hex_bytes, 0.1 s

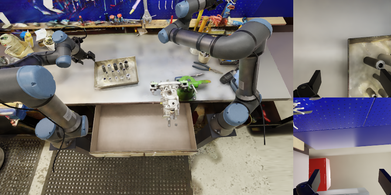R 450 583 948, 89 0 46, 3 -100 -6, 88. L -426 947 752, 19 96 20, 97 -22 12, 88. Camera 1069, -1 90 44, 100 1 0

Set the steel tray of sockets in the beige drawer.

7AB7E87BC8277B886C000800800800800800800000
